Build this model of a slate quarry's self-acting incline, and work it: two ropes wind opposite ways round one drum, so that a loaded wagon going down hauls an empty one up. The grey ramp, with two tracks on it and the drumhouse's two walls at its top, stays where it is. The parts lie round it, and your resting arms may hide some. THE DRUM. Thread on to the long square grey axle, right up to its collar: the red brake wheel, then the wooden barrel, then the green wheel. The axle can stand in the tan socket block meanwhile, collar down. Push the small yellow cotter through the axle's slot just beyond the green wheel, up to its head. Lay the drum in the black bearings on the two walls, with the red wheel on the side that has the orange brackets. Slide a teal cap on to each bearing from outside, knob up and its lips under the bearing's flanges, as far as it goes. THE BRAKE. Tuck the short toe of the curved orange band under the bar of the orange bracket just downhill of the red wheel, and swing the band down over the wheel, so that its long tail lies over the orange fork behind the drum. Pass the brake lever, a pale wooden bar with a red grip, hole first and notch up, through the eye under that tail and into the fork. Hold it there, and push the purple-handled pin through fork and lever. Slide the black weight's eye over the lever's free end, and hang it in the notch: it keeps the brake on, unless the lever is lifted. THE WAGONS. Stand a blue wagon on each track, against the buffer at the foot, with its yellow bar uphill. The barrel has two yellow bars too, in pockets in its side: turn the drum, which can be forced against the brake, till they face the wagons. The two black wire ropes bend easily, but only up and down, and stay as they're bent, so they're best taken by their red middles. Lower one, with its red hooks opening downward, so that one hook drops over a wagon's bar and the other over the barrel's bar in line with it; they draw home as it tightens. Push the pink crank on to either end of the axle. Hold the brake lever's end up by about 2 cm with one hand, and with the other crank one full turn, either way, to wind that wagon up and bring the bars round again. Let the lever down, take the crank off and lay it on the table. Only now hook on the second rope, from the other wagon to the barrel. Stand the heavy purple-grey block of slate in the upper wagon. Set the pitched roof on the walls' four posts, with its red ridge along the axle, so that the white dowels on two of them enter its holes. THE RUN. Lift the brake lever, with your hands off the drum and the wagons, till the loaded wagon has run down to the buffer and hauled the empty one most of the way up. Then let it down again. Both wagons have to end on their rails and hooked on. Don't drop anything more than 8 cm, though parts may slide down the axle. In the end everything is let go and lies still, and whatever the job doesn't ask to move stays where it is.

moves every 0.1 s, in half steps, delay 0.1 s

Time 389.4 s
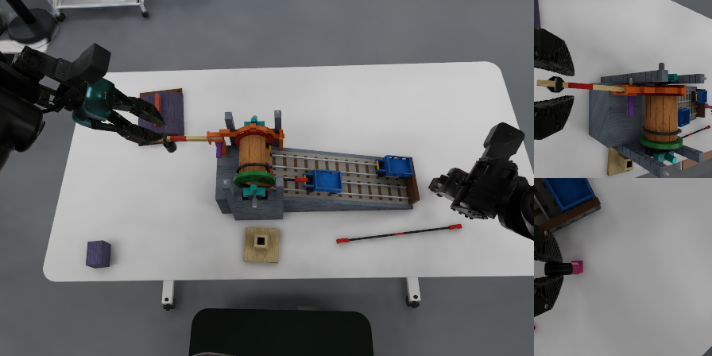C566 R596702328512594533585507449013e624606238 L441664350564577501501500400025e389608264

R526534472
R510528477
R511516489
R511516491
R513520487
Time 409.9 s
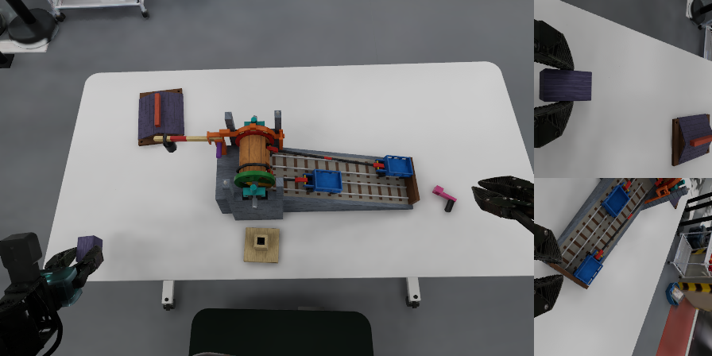C566 R592659315458568561583500556014e626557211 L396693295493576565599501510036e368575213

L546480497508526499490
L557478492510530501490
L563476488510532499490
L563474488510534499490
L537484491506520500490
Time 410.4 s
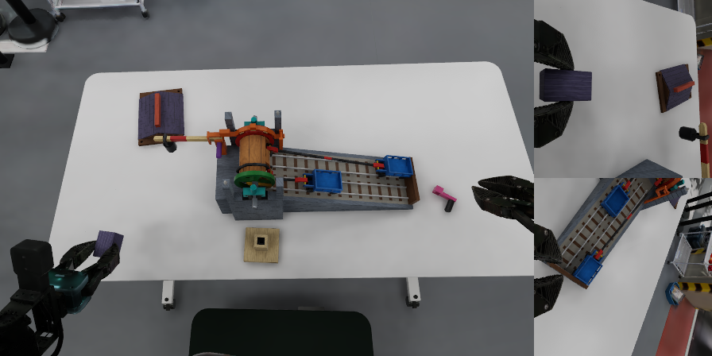C566 R592659315458567561583500556014e626557211 L410686296512569572599500484036e369572213

L539484491506518498490
L553476490508528499490
L541482491506522498490
L536480495508520501490
L553474492510528499490
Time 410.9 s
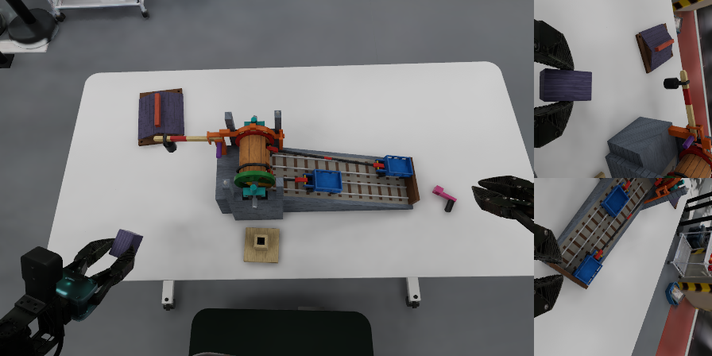C566 R592659315458567561583500556014e626557211 L422681295528563572593501463036e369570212

L543480493508520499490
L538478495508520499490
L553472492510528499490
L540476495508520499490
L540476495510520499490
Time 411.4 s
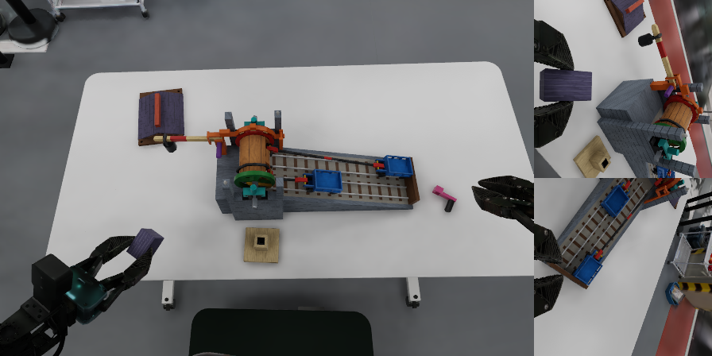C566 R592659315458567561583500556014e626557211 L435674293544556570582505444036e369570212

L555470494512528499490
L540476499508520497490
L542474501510520497490
L554468498514528497490
L542474499510520497490
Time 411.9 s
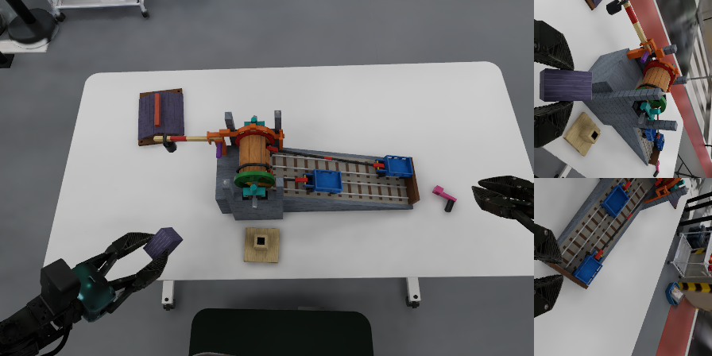C566 R592659315458567561583500556014e626557211 L446668292560549563568510428036e369570212

L544474503512520497490
L560466502516528497490
L574454509518532495490
L573452515520532495490
L577448523523532494490
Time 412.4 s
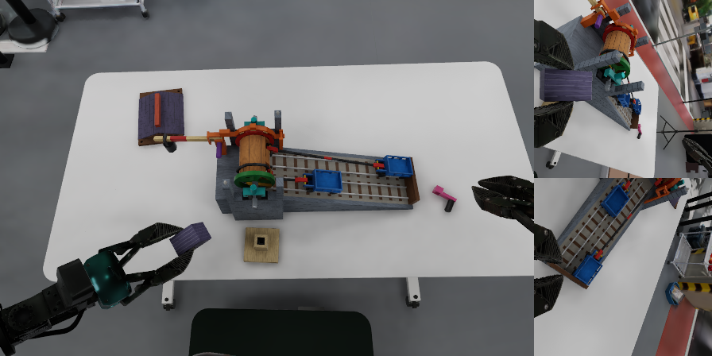C566 R592659315458567561583500556014e626557211 L462659292576540552549519415036e368576215

L580446532523530492490
L572450537519524491490
L562456536515518493490
L556460536513516493490
L538472525506510494490
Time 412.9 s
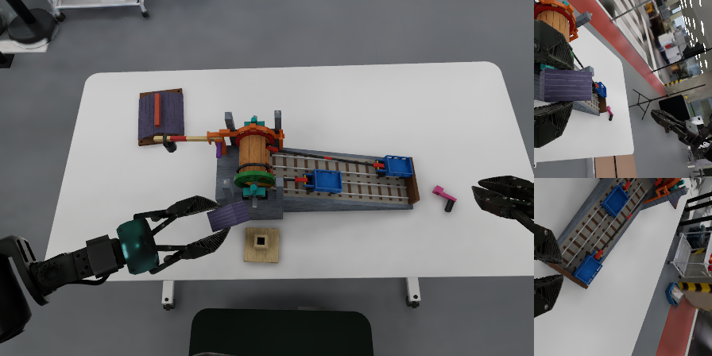C566 R592659315458567561583500556014e626557211 L480648299588528538529532410036e368588223

L538472527506508496490
L548470531506512496490
L560458536508514495490
L538470527506508496490
L540474527504506498490
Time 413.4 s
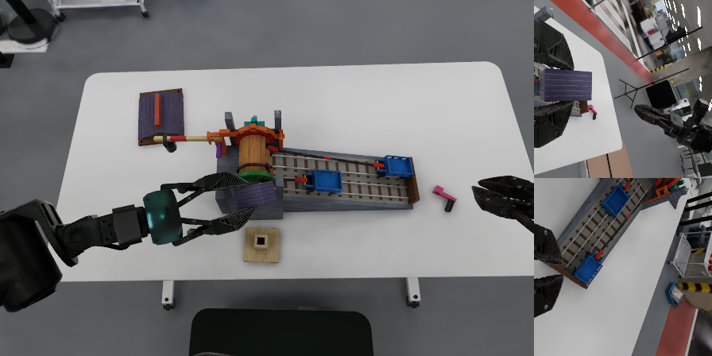C566 R592659315458567561583500556014e626557211 L491641306592524530520537409036e371599233

L552480534502510502490
L563470539504512502490
L542474529504506500490e524540536
L540490529500506506490e529540538
L549510538495506514490
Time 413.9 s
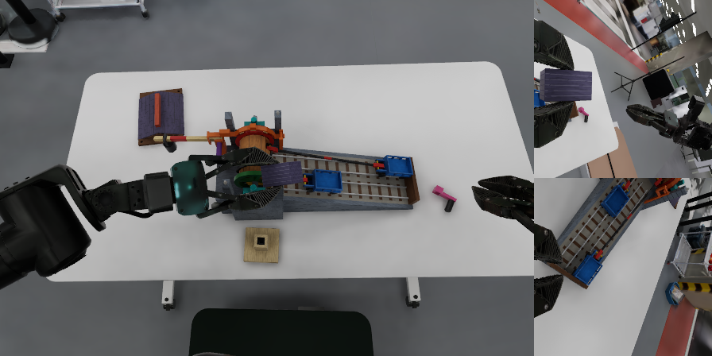C566 R592659315458567561583500556014e626557211 L502637313593527523511540409036e376608243

L561504544497506514490
L542494529500506506490
L538512525493504512490
L544536531488502521490
L550530530491502519490
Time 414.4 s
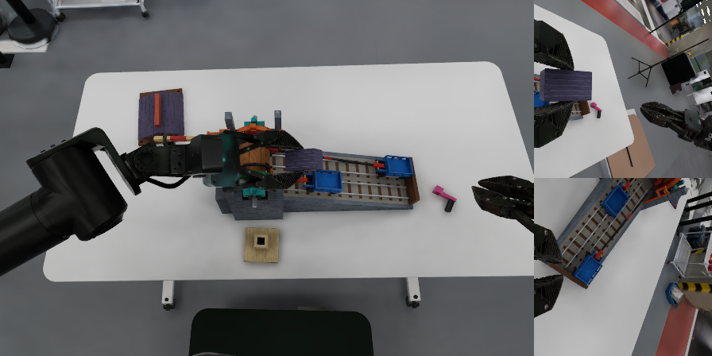C566 R592659315458567561583500556014e626557211 L513642322589541518502536407036e387614257

L548534523486502521490
L546546523484500527490
L539528515489500519490
L537530511488500521490
L537552513482498529490
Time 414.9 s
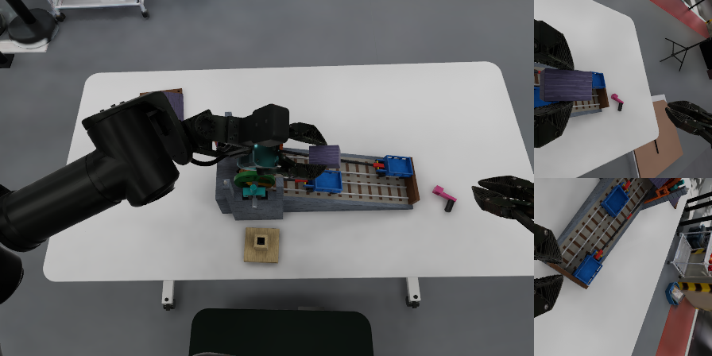C566 R592659315458567561583500556014e626557211 L523652328579560513497525403036e402614273

L542554507482496533490
L536546505484496531490
L524526500489498517490
L516524501491496515490e553496520
L510532501490494521490
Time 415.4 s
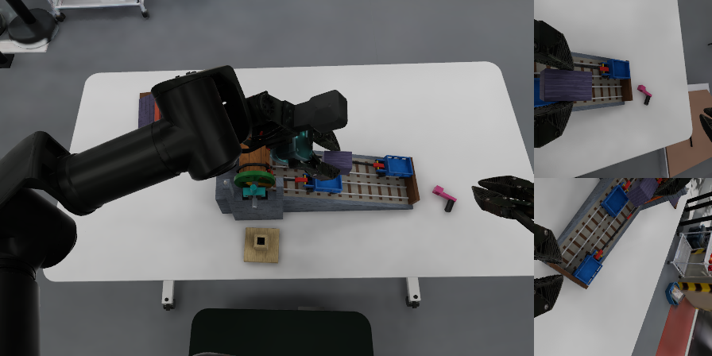C566 R592659315458567561583500556014e626557211 L530664331562578506496511401036e421610285

L516526497491496519490
L512516497495498512490
L504516500495498510490
L500518500495496512490
L502518498495496512490
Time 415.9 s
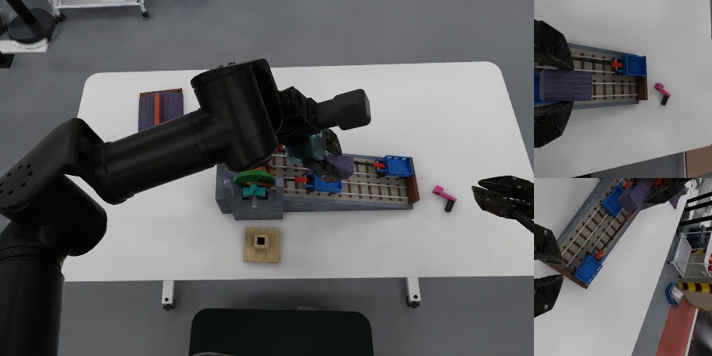C566 R592659315458567561583500556014e626557211 L532669331551586503499505400036e431608288

L504516496495498512490
L500512498497498508490
L500510500497498508490
L498514498495496510490
L500510496497498508490
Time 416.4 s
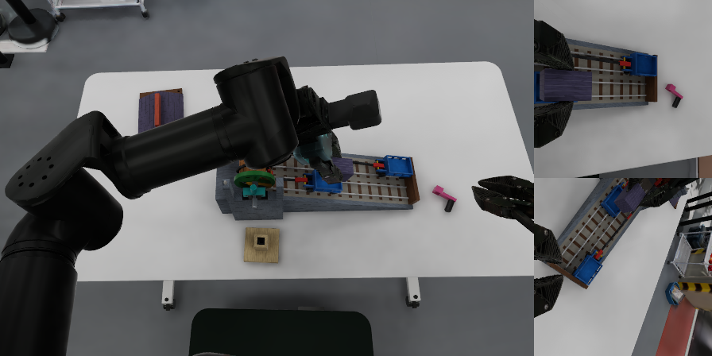C566 R592659315458567561583500556014e626557211 L532672331544590502501502400036e437606289

L500504496
hold
hold
L498504498
L498504498
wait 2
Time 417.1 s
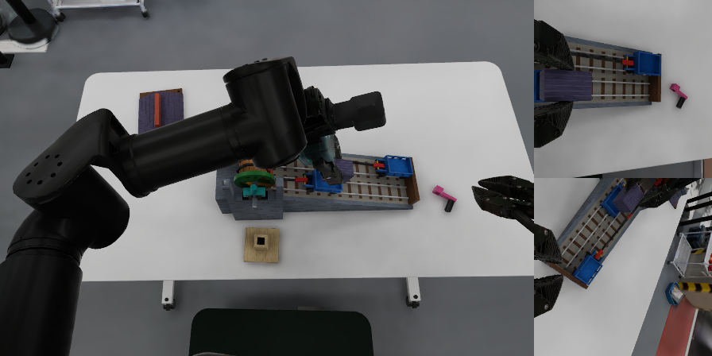C566 R592659315458567561583500556014e626557211 L532673331542591502502501400036e439605289

hold
L498510500500500498490
L494518502502502496490
L490524499
L492524499
L496520498
L496516500
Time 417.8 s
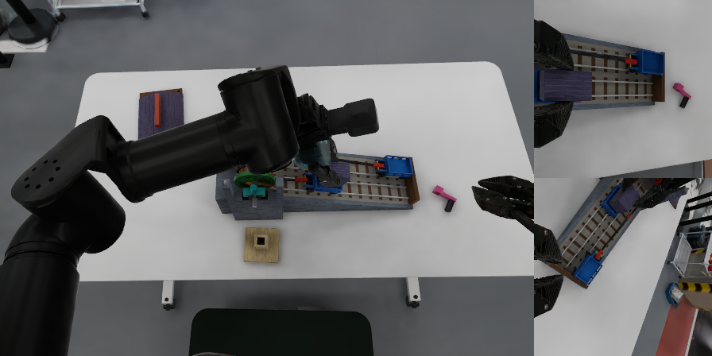C566 R592659315458567561583500556014e626557211 L531677331543590502501502400036e437608289

L494516502
L494516502
L494516502
L494518502
L494516502
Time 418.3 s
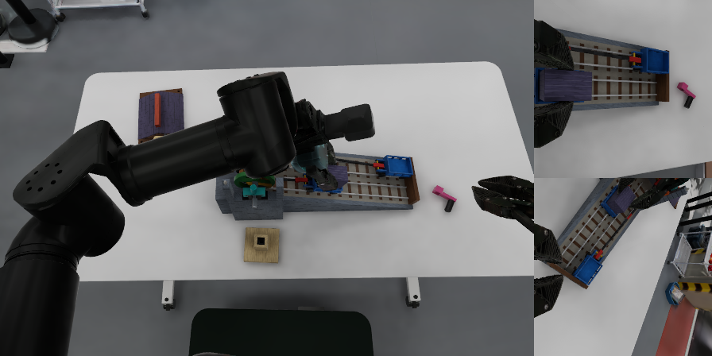C566 R592659315458567561583500556014e626557211 L530680331543590502500502400036e437609288

L496510500
L498504502
hold
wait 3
L500502500500500500514
L500502500500500500513
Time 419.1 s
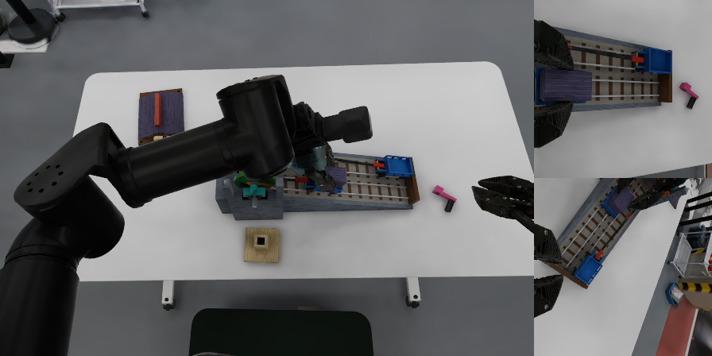C566 R592659315458567561583500556014e626557211 L530682331543590502501502400036e436610288

L498500500500500500511
L498502500500498502505
hold
hold
hold
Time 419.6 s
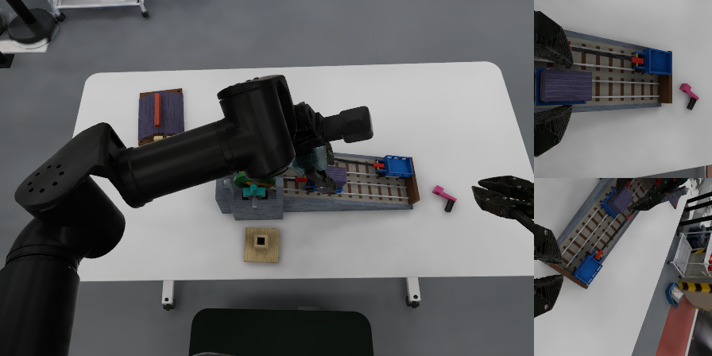C566 R592659315458567561583500556014e626557211 L530682331543590503501503400048e436610288

L492488497
L486474497
L484464501
L482462501
L486468501
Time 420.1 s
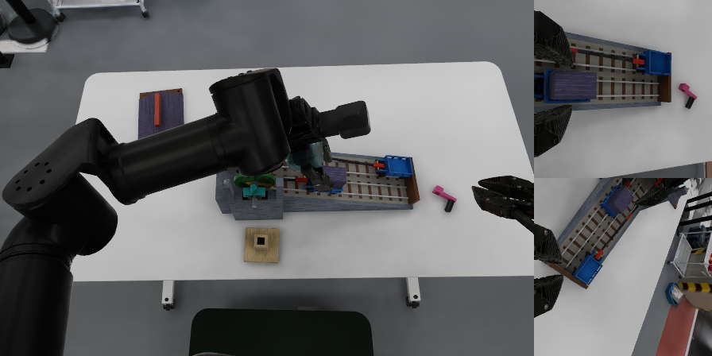C566 R592659315458567561583500556014e626557211 L527677331543590503501502400048e434608288

L490476501
L489476517502502498500
L485472537504502498500
L473460566510500501500
L466452580514500501500
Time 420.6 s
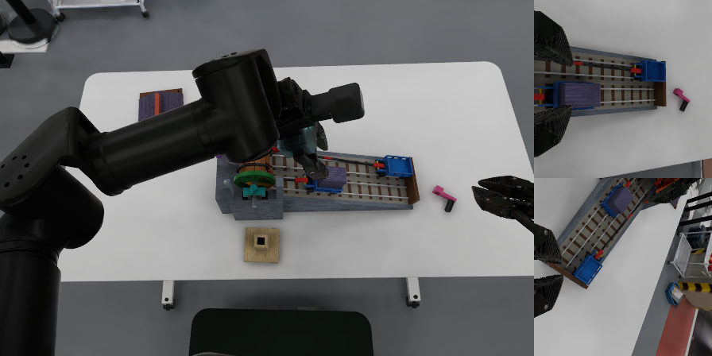C566 R592659315458567561583500556014e626557211 L525669335544590504500504400048e431603289

L464454580514502501486
L467462566512502503486
L468466560512502503490
L479478539508502503500
L471484540508502505500
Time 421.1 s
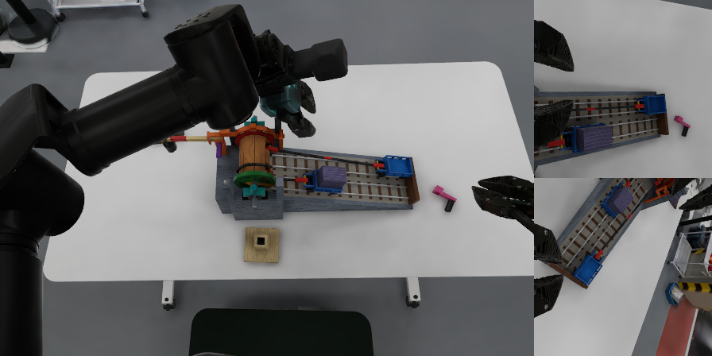C566 R592659315458567561583500556014e626557211 L518658352544589512497515401035e429595290

L467480548512506505500
L456472559514506505500
L469484536508502503500
L464492534510504507500
L453494541513510509500
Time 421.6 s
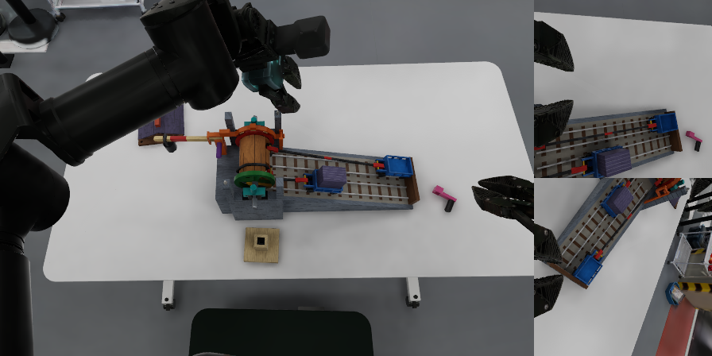C566 R592659315458567561583500556014e626557211 L511653362542589518492523403035e426591290

L438490550515510511500
L458496531510506507500
L456504525509508509500
L442510528513514515500
L432510531515512515500
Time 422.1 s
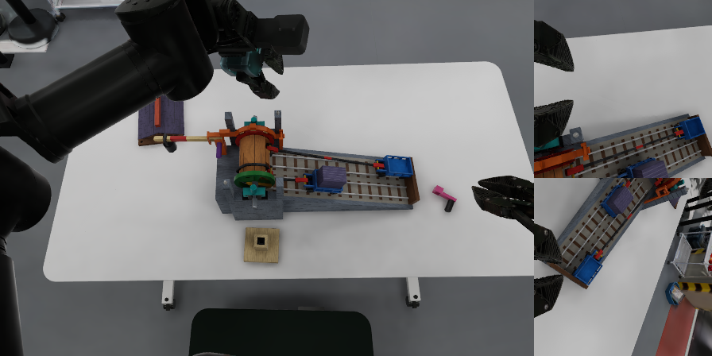C566 R592659315458567561583500556014e626557211 L499652371537590524479533408035e422589289

L432514523513514515500e469506490
L430520519513516517500
L441522516511512515500
L439524514511512517500
L433526511513516519500
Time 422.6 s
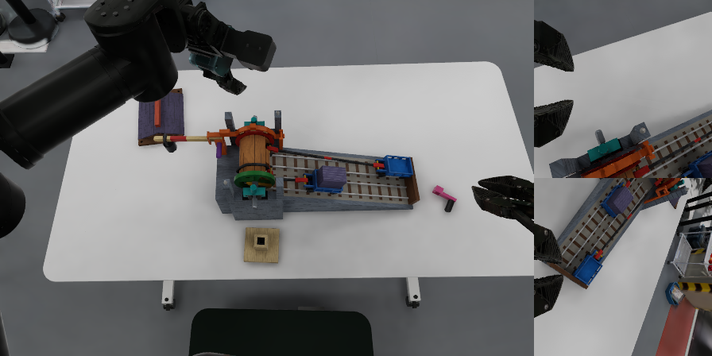C566 R592659315458567561583500556014e626557211 L484655377529591531462540417035e415589287

L439522510511512515500
L439524506511514515500
L437526506513518519500
L440526504509512517500
L444526502509514517500
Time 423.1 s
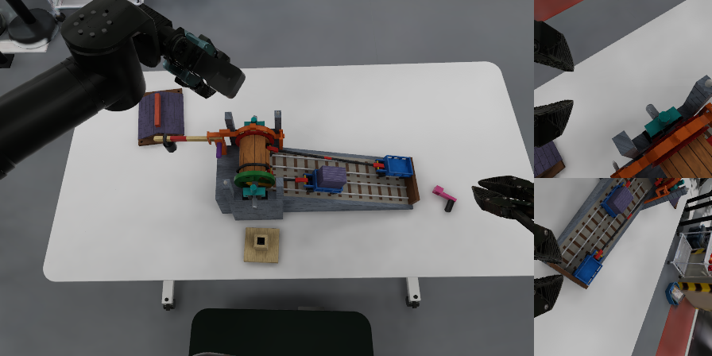C566 R592659315458567561583500556014e626557211 L468661379520591537445542428035e408589283

L438528504513518519500
L442526502509512517500e477514484
L444528500509512517500e479514486
L444532500511518519500
L446530496507514517500
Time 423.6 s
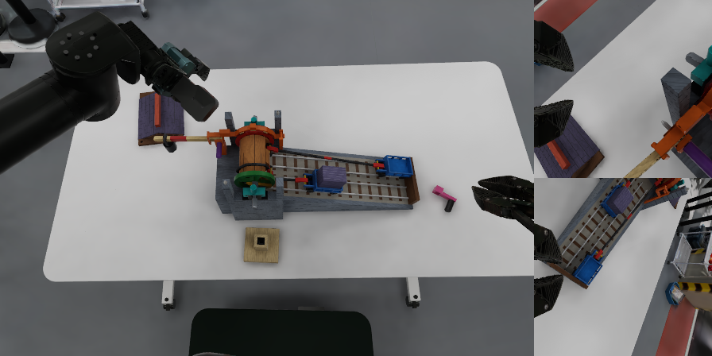C566 R592659315458567561583500556014e626557211 L454666380511589544429538441035e402590280

L446530498507514517500
L442532502511518521500
L448530498507512519500
L450530498507514519500
L446534502511520521500
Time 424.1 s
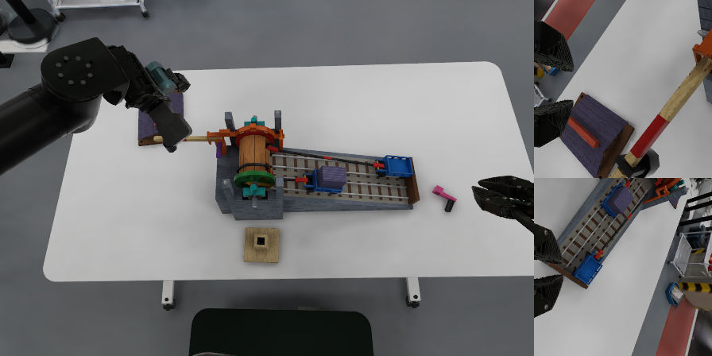C566 R592659315458567561583500556014e626557211 L441673380504587549418531452035e398590277

L454530497505512516500
L454532499505514518500
L454536505508520523500e493516491
L460532499505512516500e493516491
L472530500505510510500
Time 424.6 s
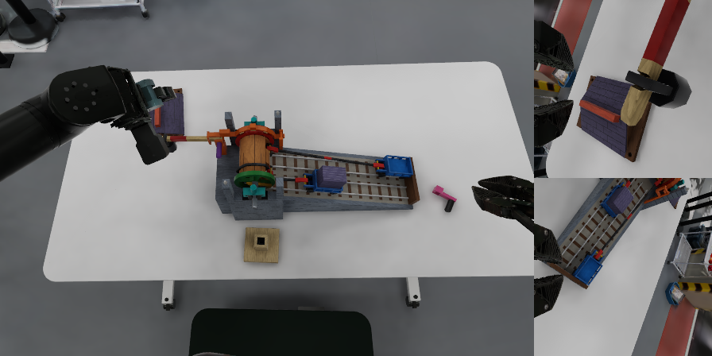C566 R592659315458567561583500556014e626557211 L429681381497583556406517470035e396592275

L473526506507514515500
L470532500505512516500
L482522499501508510500
L490520501502506506500
L492518505503508508500
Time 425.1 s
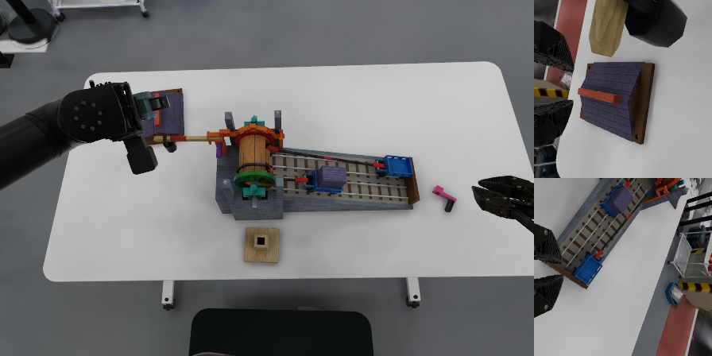C566 R592659315458567561583500556014e626557211 L423686382494580560402508480035e395594275

L490520501503508508500
L492518501502506506500
L494514502502504504500
L496514502502506506500
L496516502502508506500
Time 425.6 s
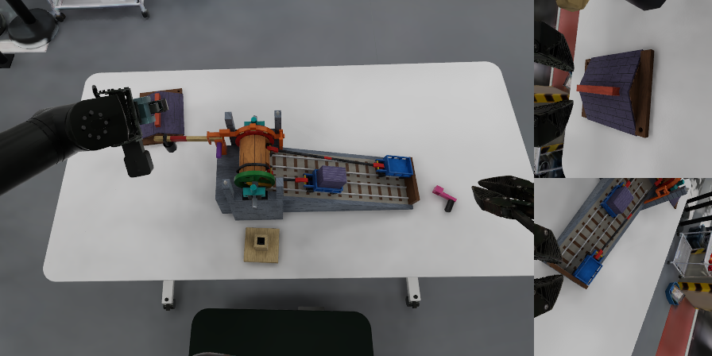C566 R592659315458567561583500556014e626557211 L421689384493577563401503486035e396595275

L496514502502506504500
L498510500
L500506498
hold
hold
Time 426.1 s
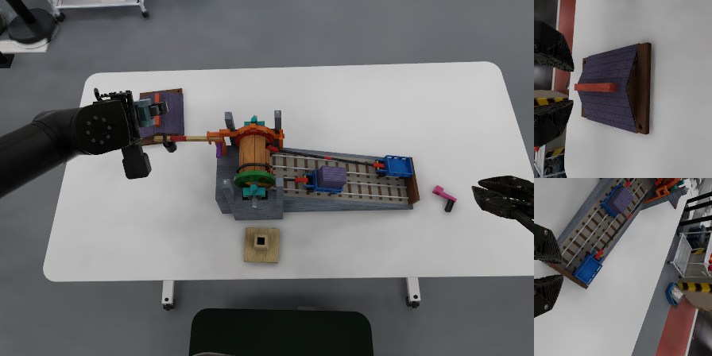C566 R592659315458567561583500556014e626557211 L421691384493577564401501489035e397596275

hold
hold
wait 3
L499516510
L499530518
L494540522
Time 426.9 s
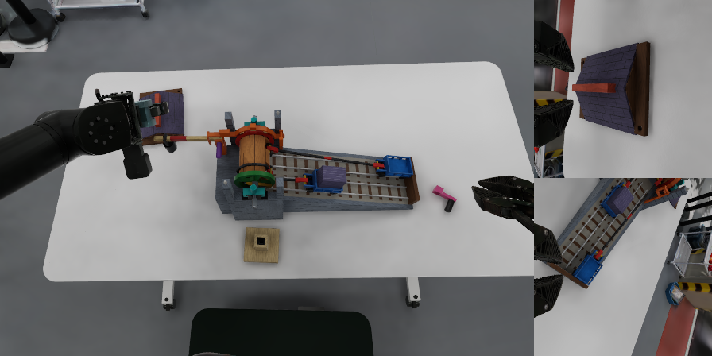C566 R592659315458567561583500556014e626557211 L421693385494577564401501489035e398597276

L494540522
L495532518
L497526514
L495520512
L497520508
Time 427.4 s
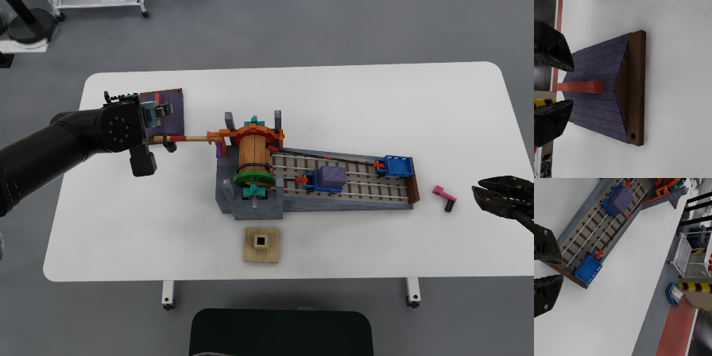C566 R592659315458567561583500556014e626557211 L420701390494577564401501489035e405602280

L498512504498498502465
L498506500498498502465
L500500502500500500475
L498498502500500500489
L498500500500500500489
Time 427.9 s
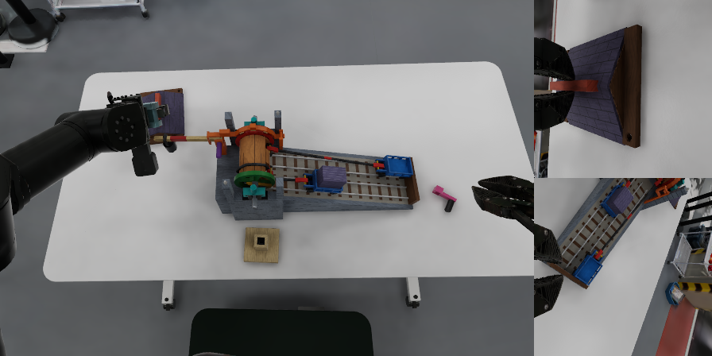C566 R592659315458567561583500556014e626557211 L420703391493577563401500489012e408604281

L498500500500500500489
L498486500
L500472500
L500454504
L500446506
L502450506
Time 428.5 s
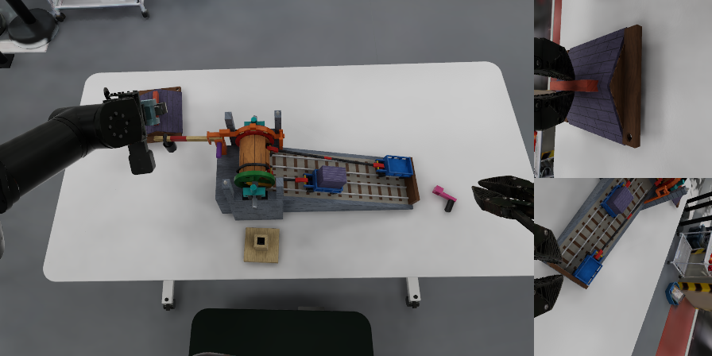C566 R592659315458567561583500556014e626557211 L420698390493577563401499489012e405601280

L502460506
L504478504
L502488504
L502494502
L500494502
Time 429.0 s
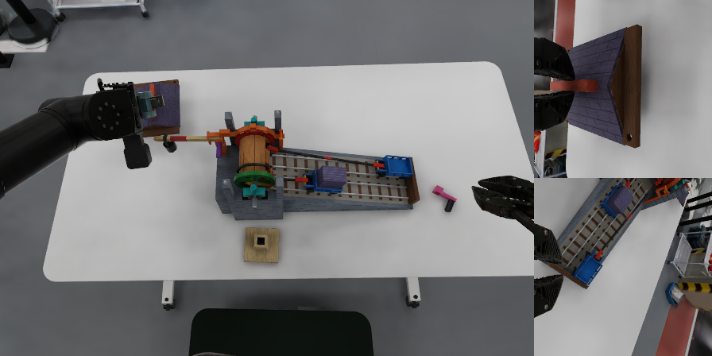C566 R592659315458567561583500556014e626557211 L420693390493577563401500489012e403597280

L502494502
L502494502
L502496502
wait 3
L502474500
L504450498
L521420489500498500490
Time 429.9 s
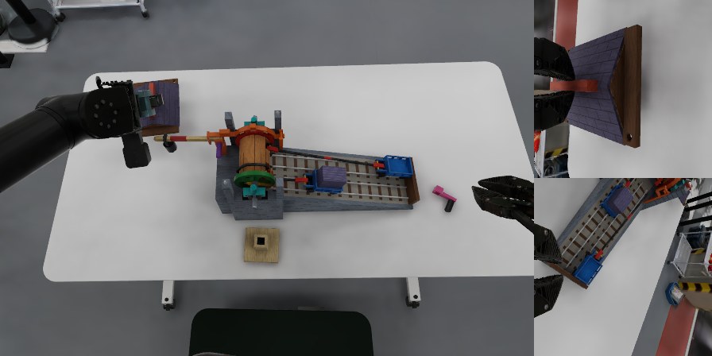C566 R592659315458567561583500556014e626557211 L420689390493577563401500489012e402595279

L536406476498498500490
L555400466496502498490
L559402460
L567408455498502498490
L572416451496504498490
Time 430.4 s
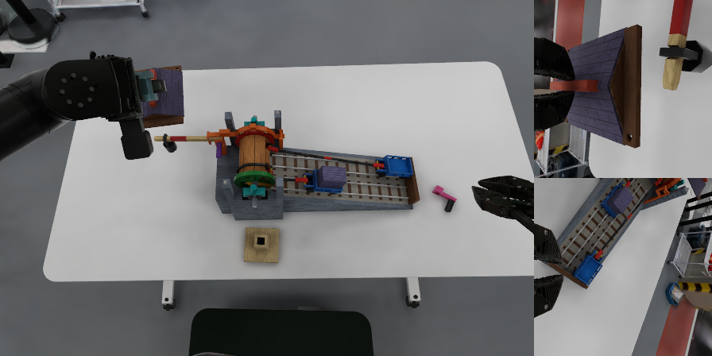C566 R592659315458567561583500556014e626557211 L430667381492579560401499487012e395585275

L574420447
L576424445e489490489
L580432442500504498490e494494494
L584438440498506496490
L572454449500506498490
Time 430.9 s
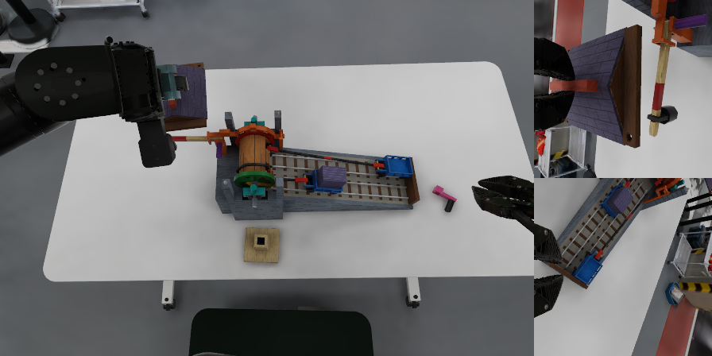C566 R592659315458567561583500556014e626557211 L449648367494581559401500489012e392580272

L561462460502506500490
L557472458500506500490
L542480473
L542484473502504500490
L551482463502504500490
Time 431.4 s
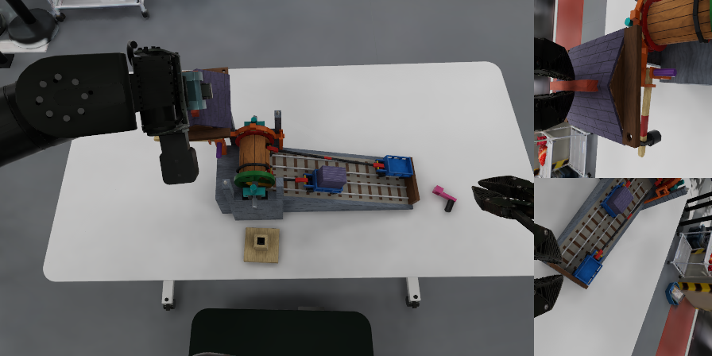C566 R592659315458567561583500556014e626557211 L462640357496580559400501492012e394577273

L563480456502508500490
L544486471e511510511
L544492469502504500490e511516511
L553498460502506498490
L561498456502508498490
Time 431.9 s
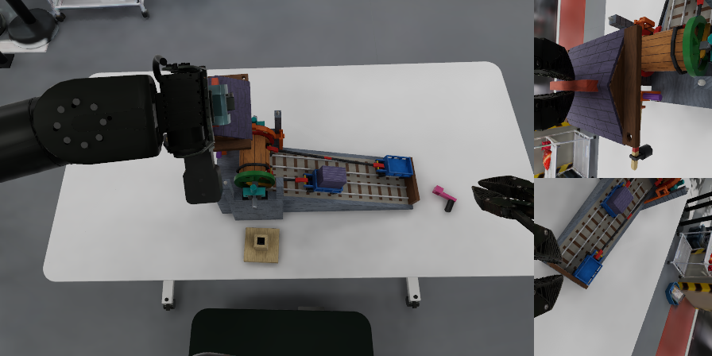C566 R592659315458567561583500556014e626557211 L474636348498579561400501495012e396578276

L540498471
L534506476502504500490
L530510478
L530514476502504502490
L523514482
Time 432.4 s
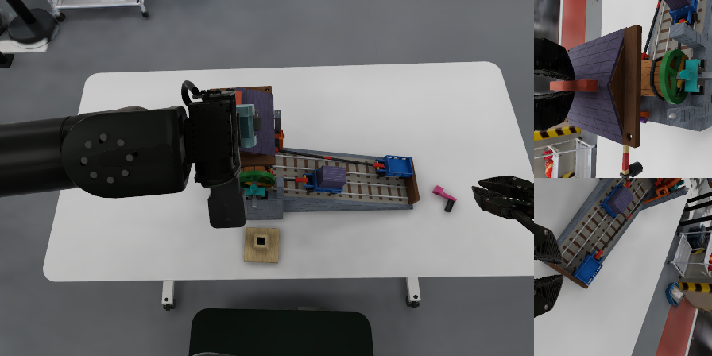C566 R592659315458567561583500556014e626557211 L484636341500578563400501498012e400579279

L519514483
L511508491
L507510492
L506514494
L509518493502500502490
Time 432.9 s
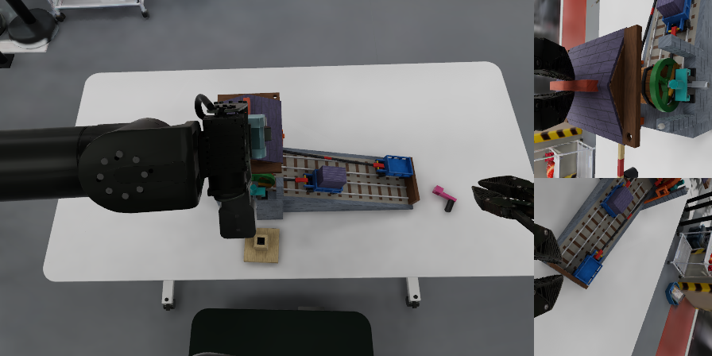C566 R592659315458567561583500556014e626557211 L487638339500578563400501499012e403581280

L509518493
L509518491
L504512494
L502506496e502492500
L500504498e502492500
